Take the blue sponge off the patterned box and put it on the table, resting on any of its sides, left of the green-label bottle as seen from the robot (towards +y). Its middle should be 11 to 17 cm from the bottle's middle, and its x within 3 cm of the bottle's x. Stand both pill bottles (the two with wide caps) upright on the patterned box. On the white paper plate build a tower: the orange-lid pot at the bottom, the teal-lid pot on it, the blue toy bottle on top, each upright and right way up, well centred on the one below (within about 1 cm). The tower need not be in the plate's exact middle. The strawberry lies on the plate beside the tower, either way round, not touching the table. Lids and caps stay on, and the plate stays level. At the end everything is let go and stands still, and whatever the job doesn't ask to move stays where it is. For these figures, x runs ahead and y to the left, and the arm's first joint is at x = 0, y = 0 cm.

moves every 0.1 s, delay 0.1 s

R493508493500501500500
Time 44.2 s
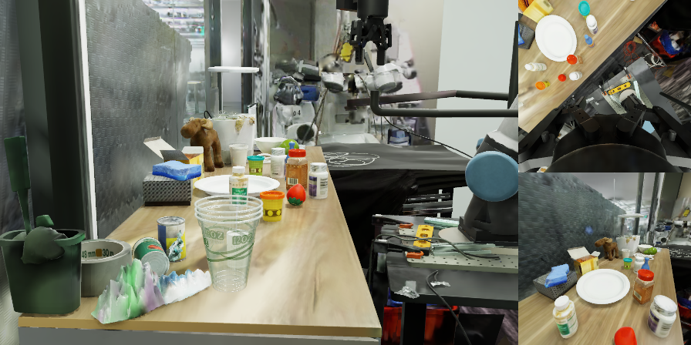C510 R571494588500600499572501570085

R486516487500502500500
R474532475500506500500
R468541468500510499500
R462549461500513499500
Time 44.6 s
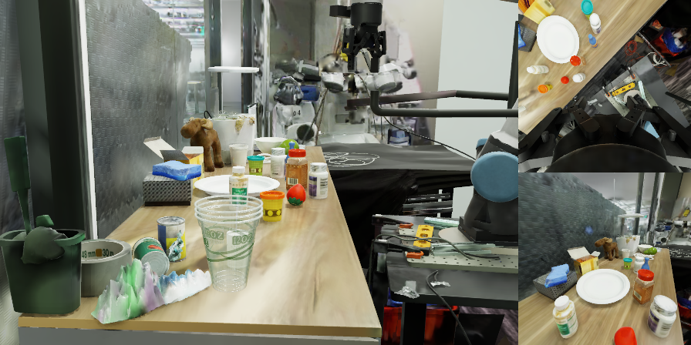C510 R564501582499600499575501566085

R461550461500514499500
R460551460500514499485
R461551460500514499485
R461551460500513499485
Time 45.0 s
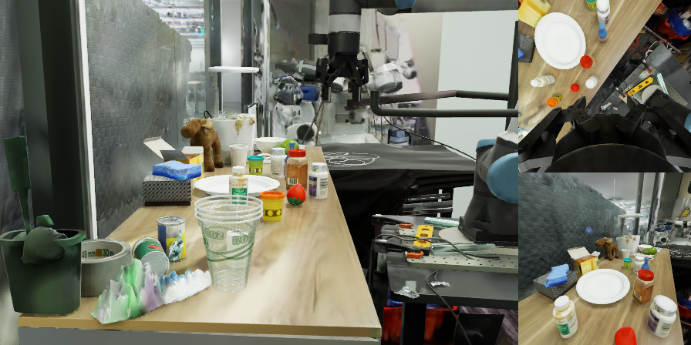C510 R548518568499600499586501552078

R461552460501513499500
R461552460501513499500
R462552460501514499500
R467544466500511499500
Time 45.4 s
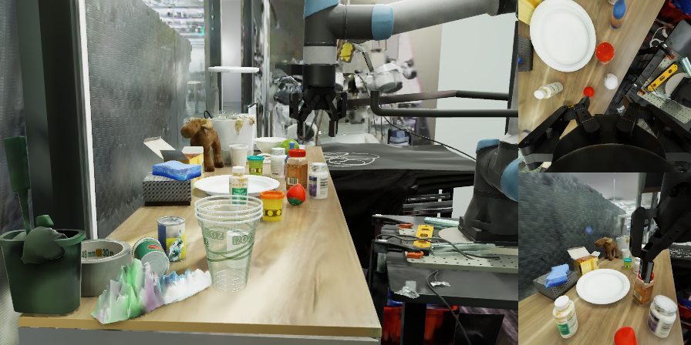C510 R533536554499600500593501536070

R472537471500508499500
R481526480500503500500
R486520485
R494510493
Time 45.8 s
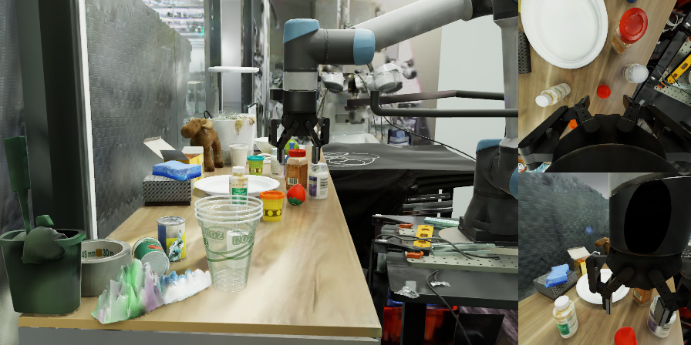C510 R523549545499600500596501528070

R498505497
R501502499
R501502500
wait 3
R501513500
R501525499
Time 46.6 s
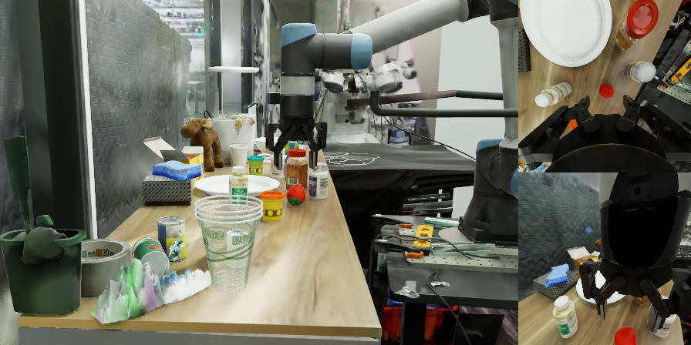C510 R522551544499600500596500528070

R501535499
R501536499
R501530500
R501522500
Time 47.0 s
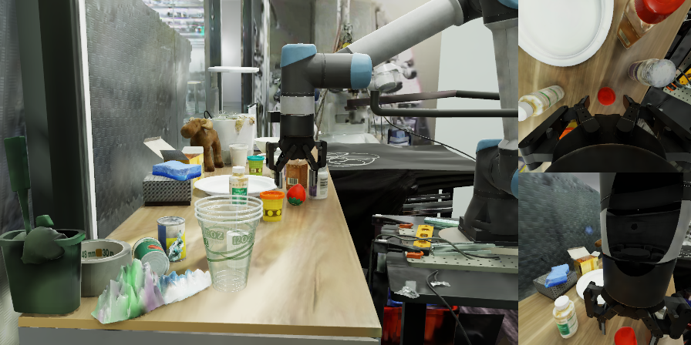C510 R522564543500600500596500528070

R500513500
R500510500
R500504500500500499460
R501499500500500499460
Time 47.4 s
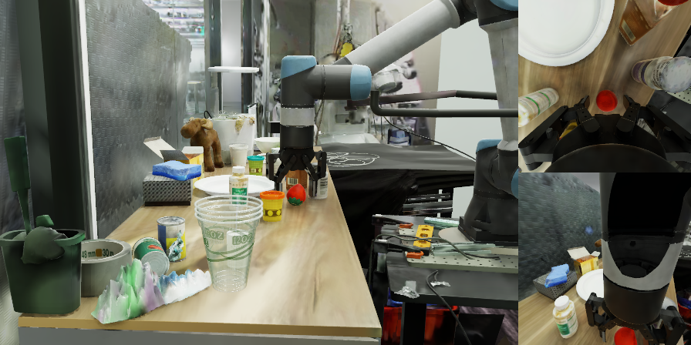C510 R522567543500600500596500528070

R500497500500500500460
R500498500500500501460
R499499500500500501460
R500499500500500500462
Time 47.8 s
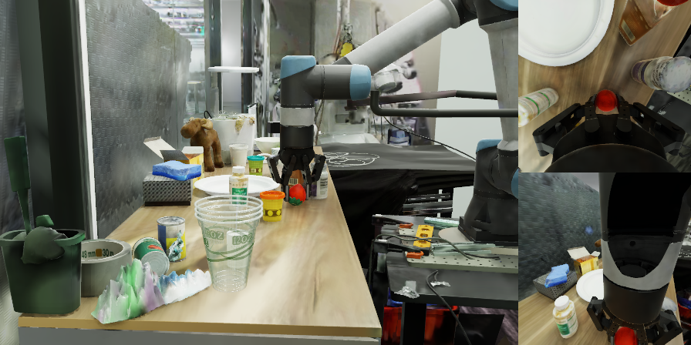C510 R522567543500600500596500528038

R500499500500500500463
R500499500500500500463
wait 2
R498488501
R496477503
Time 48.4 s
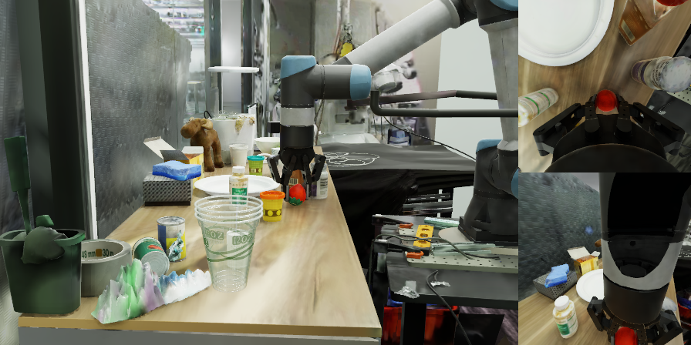C510 R522566543500600500596500528037

R481472517500493500490
R468475530500486500490
R452482545500478500490
R447488550500474500490
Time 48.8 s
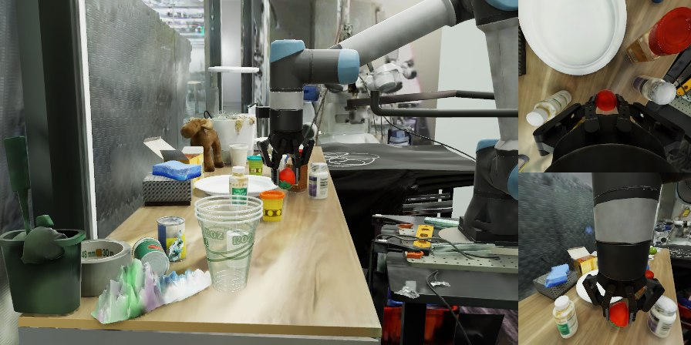C510 R512557553500600500591500542037

R447500550500475500490
R451508546500478500490
R468519530500488499490
R482524517500495499490
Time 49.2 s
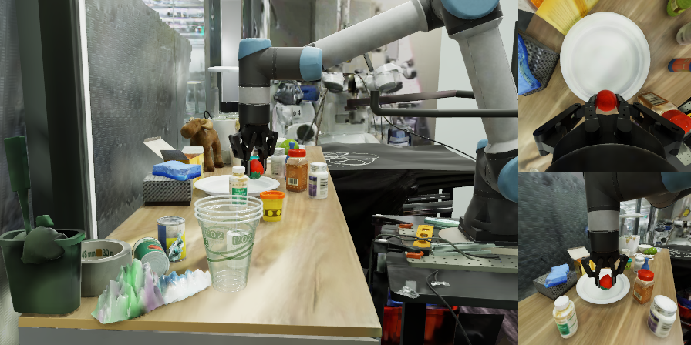C510 R497557568500600500577500564037

R495523505
R498518503
R500512501
R500509501
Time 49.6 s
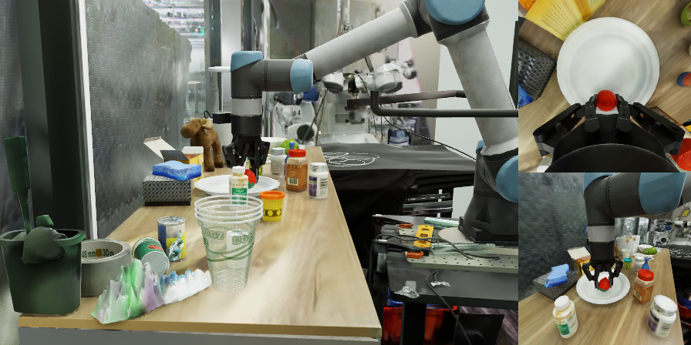C510 R494564571500600500576500565037

R500506501
R501504501
R501503501
R500503501
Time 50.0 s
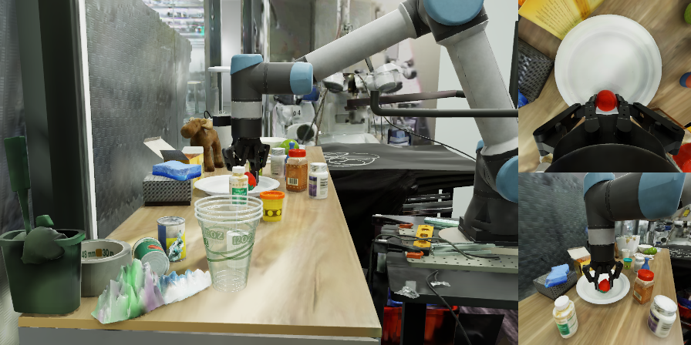C510 R494565571500600500576500565037

R500502501
R500502501
hold
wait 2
R500501500500500500525
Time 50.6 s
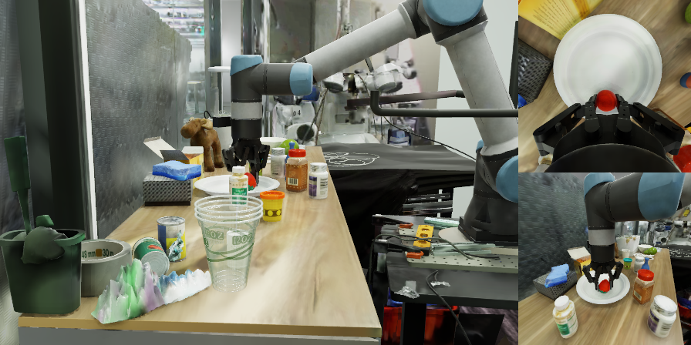C510 R494566571500600500576500565037

R500500500500500500525
R500487500500500500525
R500473500500500500520
R493455497500500501508
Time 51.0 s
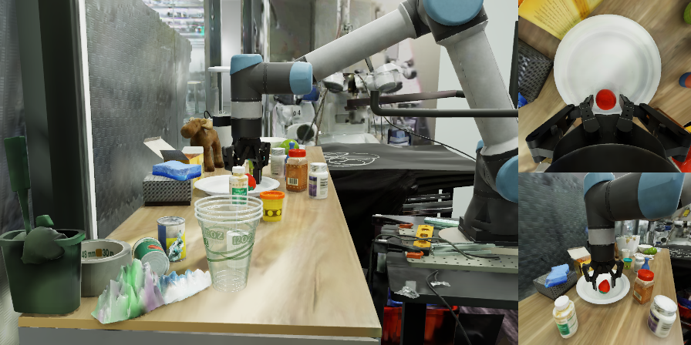C510 R494564571501600500576499565058

R486445493
R465449484500502501500
R449459476500503500500
R435477470500505500517
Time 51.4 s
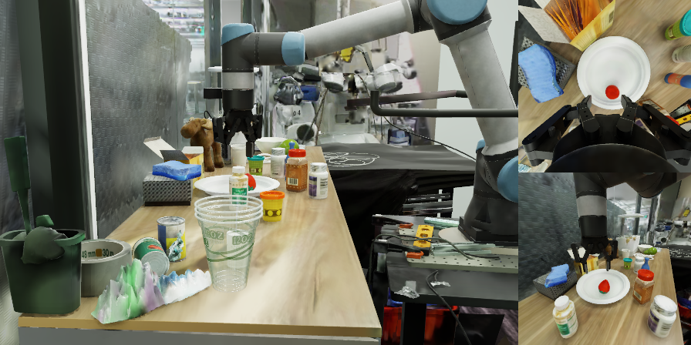C510 R486547568500600500576500564062

R433487468500505500517
R439498471500505500517
R448502474500503500506
R464504482
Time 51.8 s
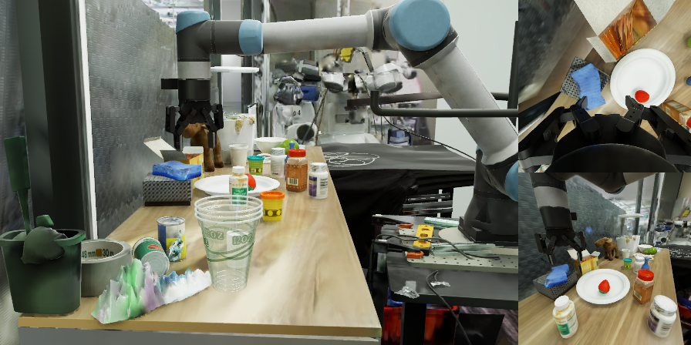C510 R460543557500600500580500559079

R474503486
R488502493
R495501496
hold
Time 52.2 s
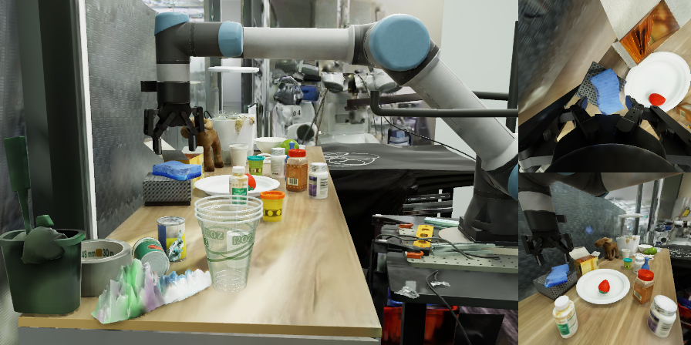C510 R453544554500600500581500559079

R501499498
R501499498
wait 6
R500509503
R500520505500499500500
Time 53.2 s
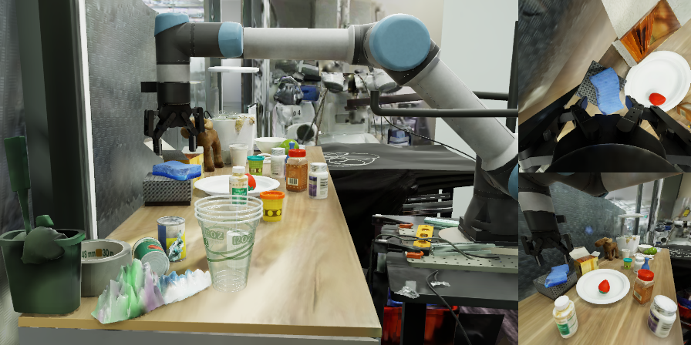C510 R453544554500600500581500559079

R500525505
R500521503
R500515502
R499511502
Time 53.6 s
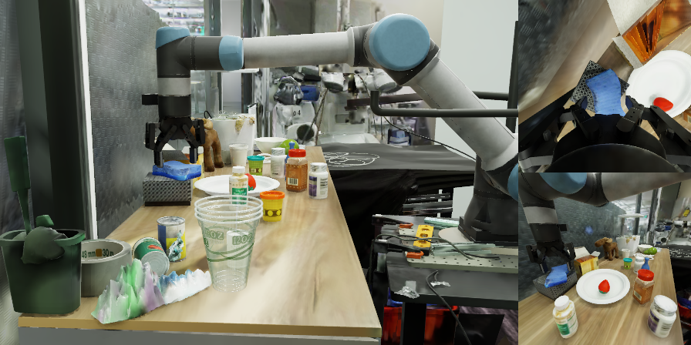C510 R453553555500600500580500560079

R499506502500500500460
R499503502500500500460
R500503502500500500460
R500503502500500500460
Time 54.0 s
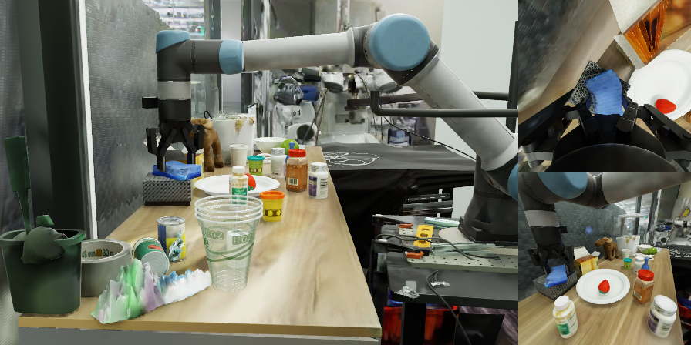C510 R453553555500600500580500560056

R500502502500500500460
R500502502500500500460
R500502502500500500460
R500502501
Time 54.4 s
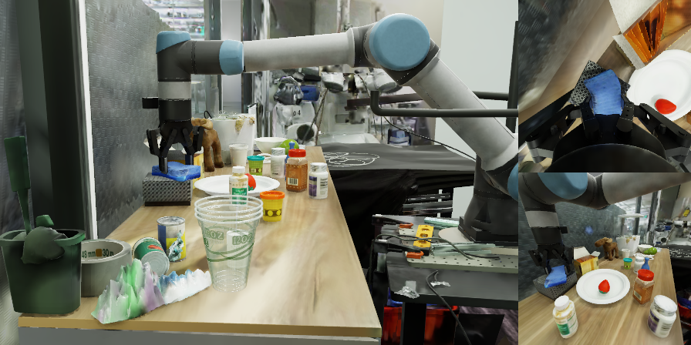C510 R453553555500600500580500560054

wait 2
R501490500
R502478498
R513476481500505500490
R523481465500509500490
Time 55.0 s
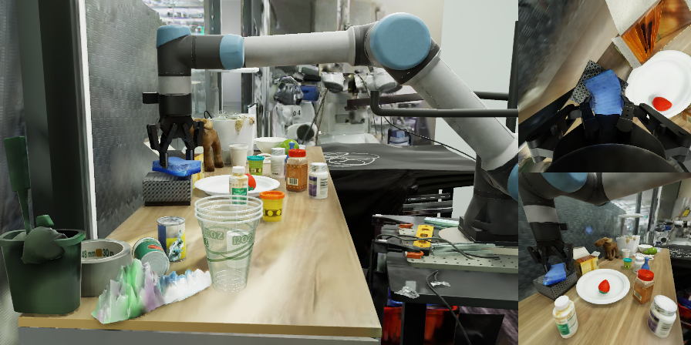C510 R454549554500600500580500559054

R535490447500515500490
R539496440500518500490
R543504435500521501490
R542507435500521501490
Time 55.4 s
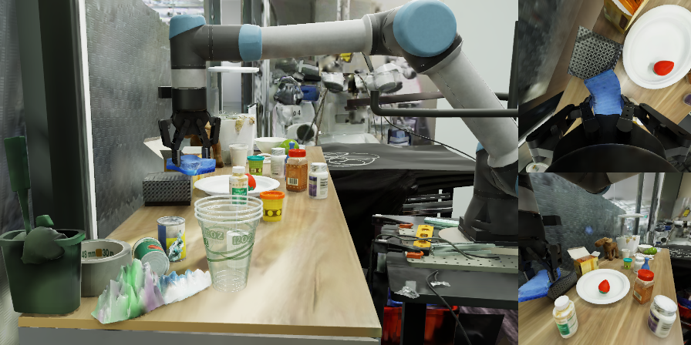C510 R468547532501600500592499540054

R542513436500520501490
R541517437500520500490
R537525444500516500490
R533530450500512500490
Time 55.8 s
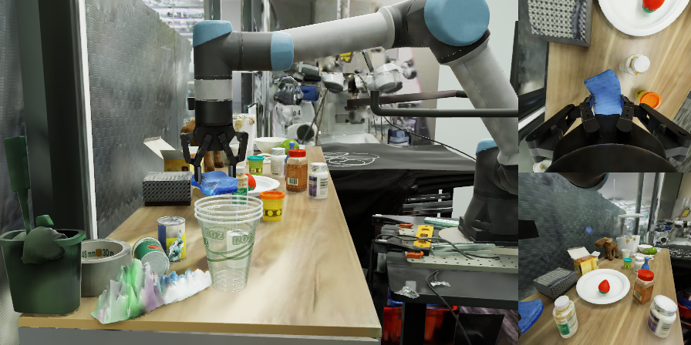C510 R481553512501600500598499518054

R521532468500506501490
R512529482
R503523495
R501519498
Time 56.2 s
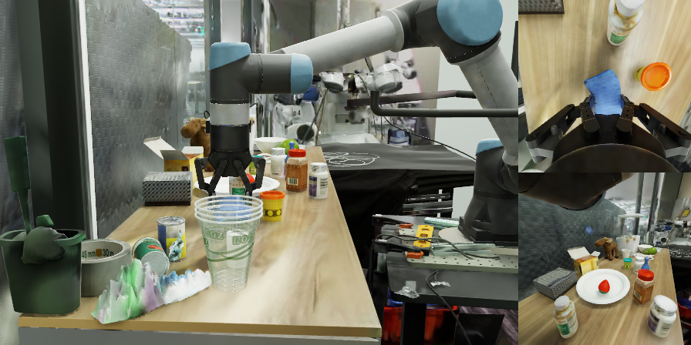C510 R487563501500600500599500510054

R500513499
R500511499
R501507500
R501505500
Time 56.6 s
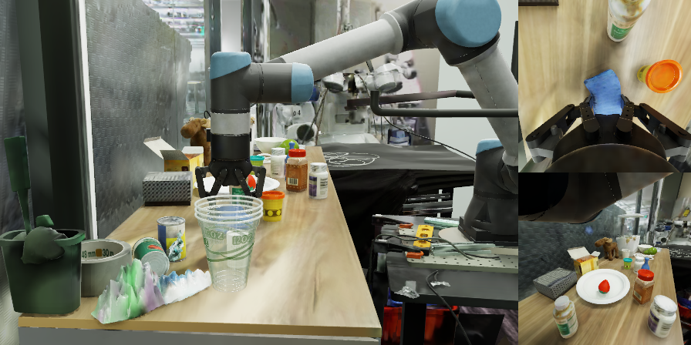C510 R487567500499600500599501510054

R501504500
R500502500
R500502500
R500502500
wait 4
R500501500500500500522
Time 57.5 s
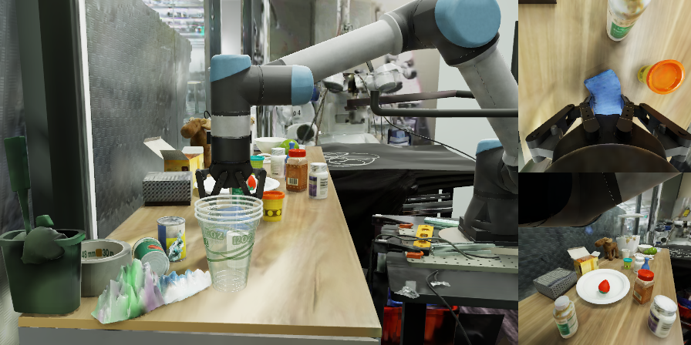C510 R488568501500600500599500510054

R500500500500500500522
R500500500500500500522
R500500500500500500518
R500489500500500500506
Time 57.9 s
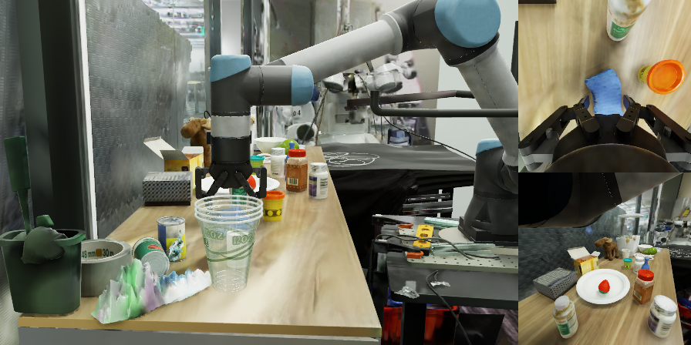C510 R488568501500600500599500510073

R500477500
R506463505
R512456509
R527462521
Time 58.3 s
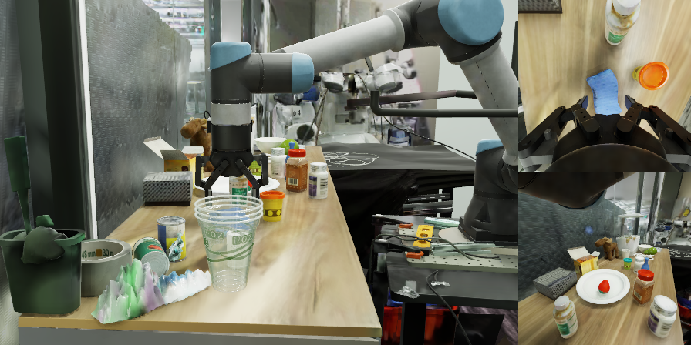C510 R489560501500600500599500510076

R537473530
R540486533
R535492529
R525497521
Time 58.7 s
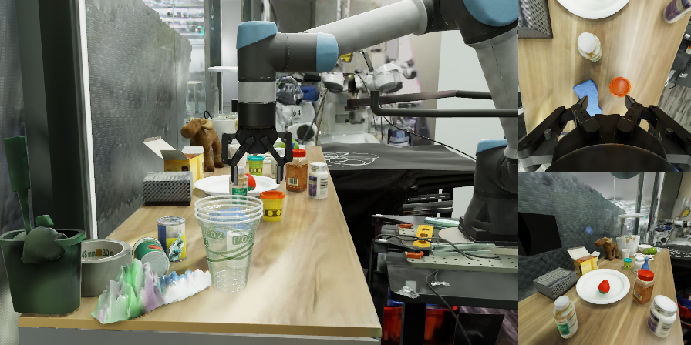C510 R503552512500600500599500510076

R518497516
R508496508
R504496503
R500496500
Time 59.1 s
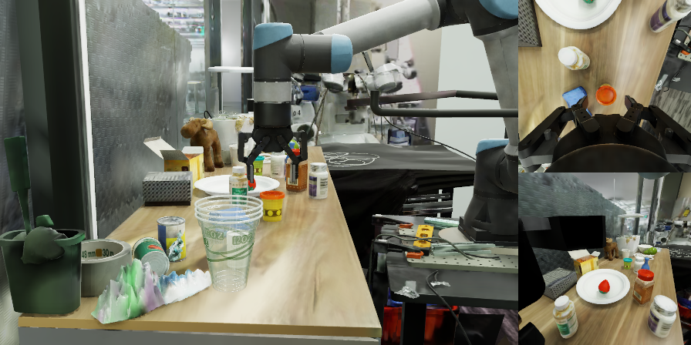C510 R508552516500600500599500510076

R500496500
R500496501
R500496501
R500498500
hold
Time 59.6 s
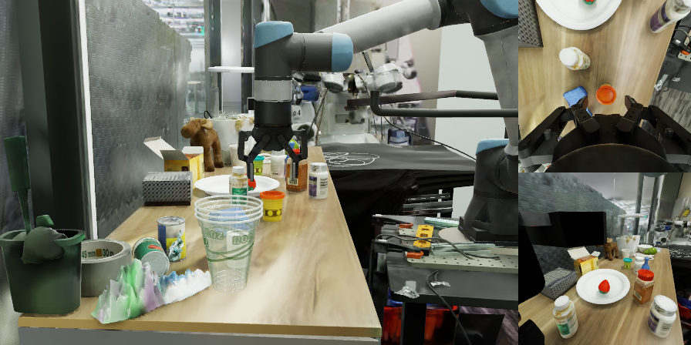C510 R508552516500600500599500510076

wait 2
R500511499
R500522499
R500526499
R500523498
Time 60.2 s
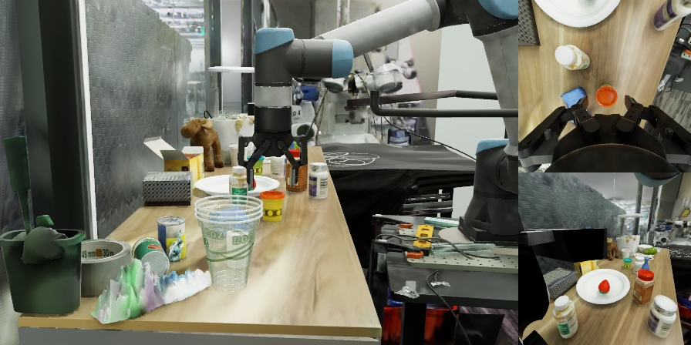C510 R508556516499600500599501510076

R500518498
R500515499
R501506499500500499460
R501500499500500499460
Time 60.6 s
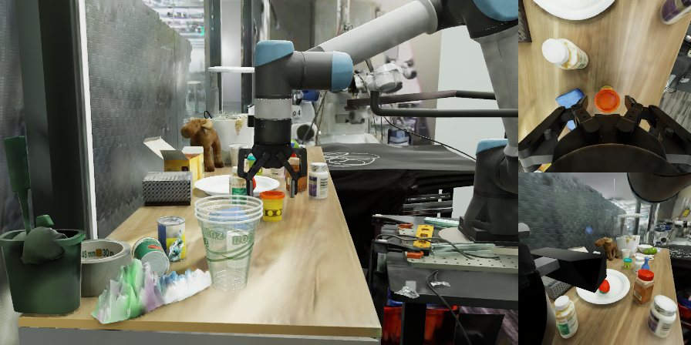C510 R508561515499600500599501510076

R501499500500500499460
R500500500500500500460
R500501500500500500460
R500501500500500500460
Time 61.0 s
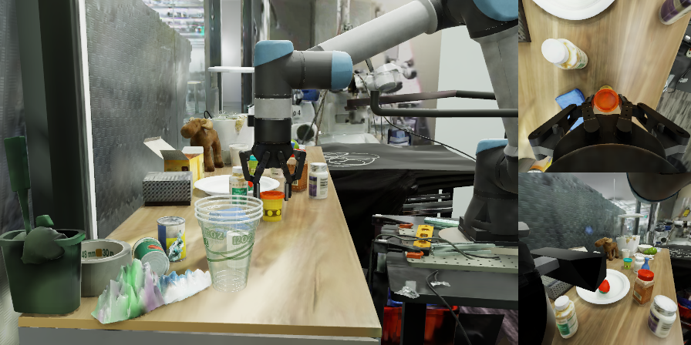C510 R508560515500600500599500510048

R500489500500500499460
R500477501
R500461516500497500490
R500455530500495501490
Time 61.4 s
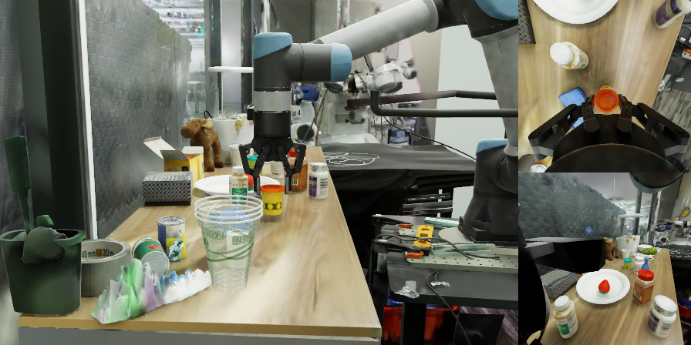C510 R508555516501600500599499511048

R497457550500490501490
R494464560500486500490
R489474568500482500490
R486480569500481500490
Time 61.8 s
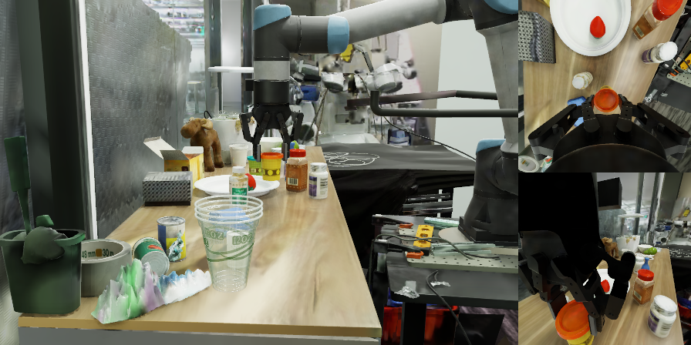C510 R507541534500600500597500524048

R480487569500481500490
R476491568500481500490
R470499566500481500490
R466505564500480500490
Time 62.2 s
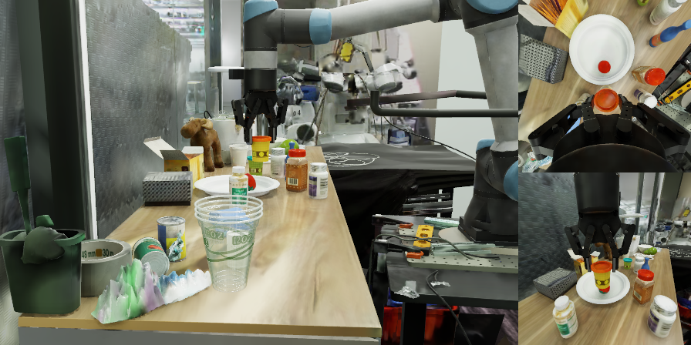C510 R500536562500600500587500550048

R462516559500483500490
R461524555500485500490
R470537538500492500490
R480543525500497500490
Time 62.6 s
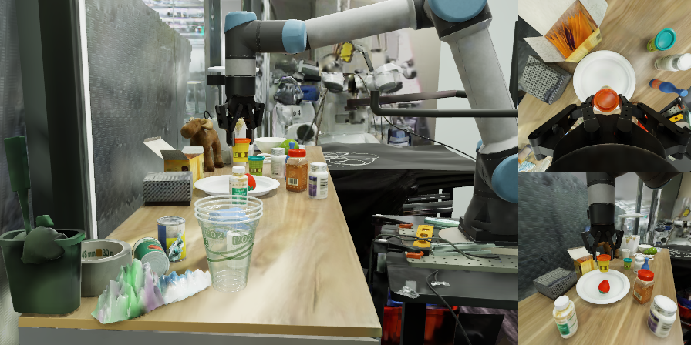C510 R487544583500600500575500566048

R491540509
R496533505
R500523500
R500518500
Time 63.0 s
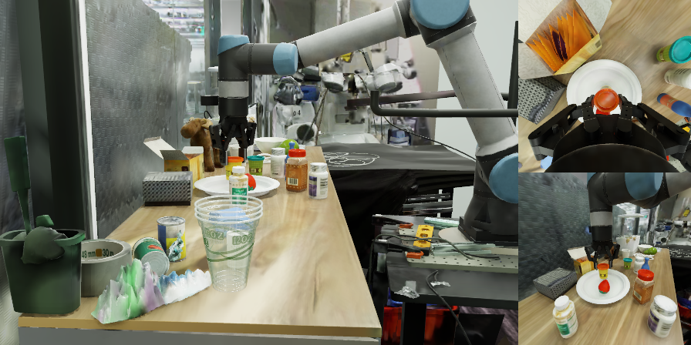C510 R485556585499600500576500565048

R500513500
R500511500
R500507500
R500505500
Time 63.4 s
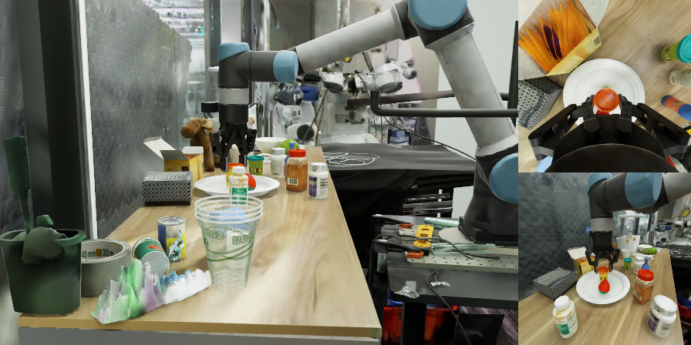C510 R485558585499600500576500565048

R500504500
R499504500
R499504500
R499502500
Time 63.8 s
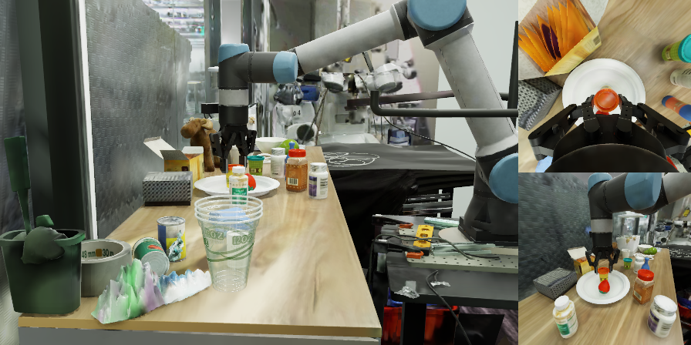C510 R485559585500600500576500565048

hold
hold
R500500500500500499522
R500500500500500499522
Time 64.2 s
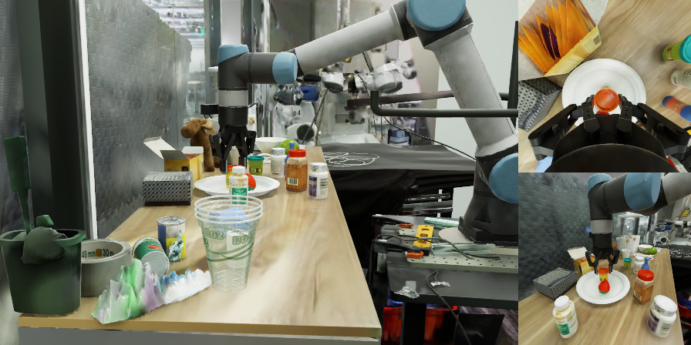C510 R485559585500600500576500565048

R501488501500500500522
R501476501500500500517
R511467515500500500505
R520467529
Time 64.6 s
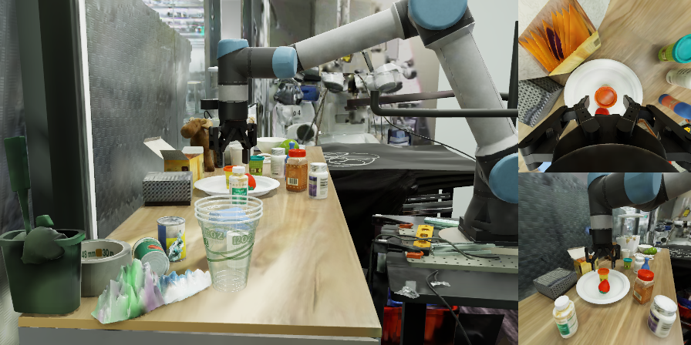C510 R486553586501600500576499565070

R533474547
R539480554
R544488560
R544489560
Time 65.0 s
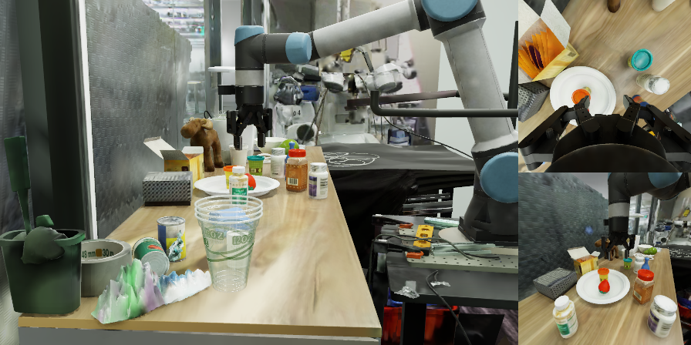C510 R499546605501600500576500565070

R538493552
R533494544
R523496530
R517496522
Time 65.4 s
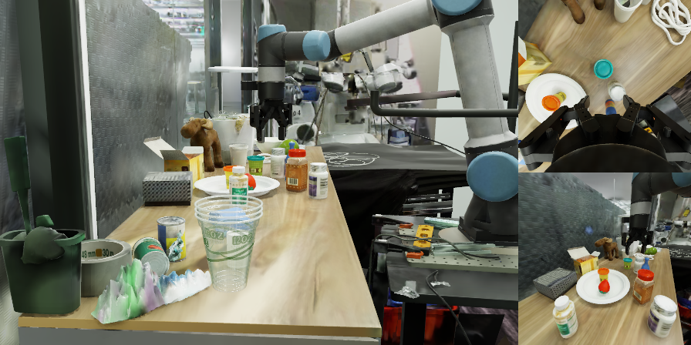C510 R511545620501600500576500565070

R508497510
R504498505
R501498500
R501498500
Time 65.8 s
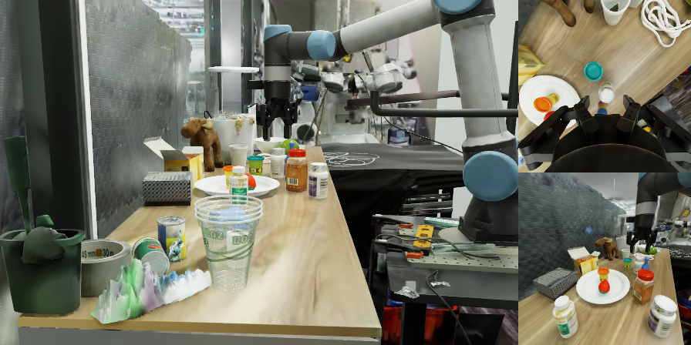C510 R514545624500600500576500565070

hold
hold
hold
R501511500
R501524500
